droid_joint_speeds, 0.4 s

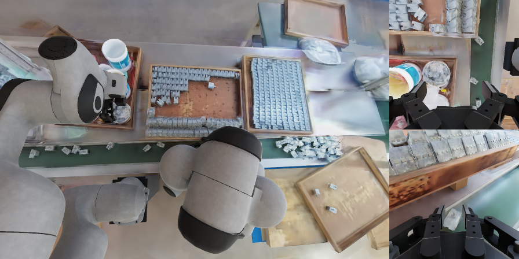R joints 71 15 -6 -170 -75 122 136, 219 -163 42, 64 -58 -50, -65 -76 6, 28. L joints 0 -41 0 -153 0 112 45, 331 229 315, 0 0 -100, -100 -1 0, 85. Camera 82 0 960, 24 -11 -96, -3 -99 10

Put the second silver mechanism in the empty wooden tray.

[-0.03, 0.04, -0.04, 0.01, -0.09, 0.02, 0.04, 0.67, 0.00, 0.00, 0.00, 0.00, 0.00, 0.00, 0.00, 0.00]
